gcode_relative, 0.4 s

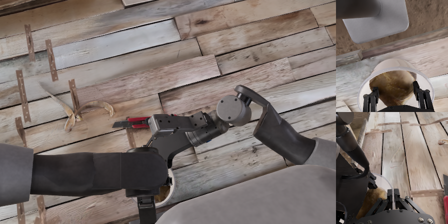R 257 93 59, -11 88 -46, 99 5 -14, 4. L 200 88 33, 0 0 -100, 20 98 0, 63. Camera 130 64 814, 29 -8 -95, -27 -96 0

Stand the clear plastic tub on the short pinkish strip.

T1 G91 G1 X-0.2 Y-0.1 Z0.0 A0.0 B0.0 C0.0 S0.0
T2 G91 G1 X-0.1 Y1.1 Z6.7 A0.1 B0.1 C0.1 S63.0
